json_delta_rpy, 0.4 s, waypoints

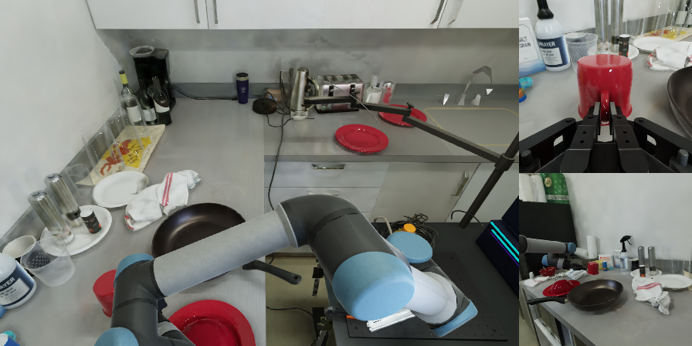R 729 180 117, 72 -59 -37, -64 -77 -2, 9. Camera 408 510 801, 2 -78 -62, -100 -2 0

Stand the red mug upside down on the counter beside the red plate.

{"arm": {"position": {"x": -2.7, "y": 6.3, "z": -12.3}, "rotation": {"roll": -1.3, "pitch": 0.3, "yaw": 0.0}, "grip": 0.00}}
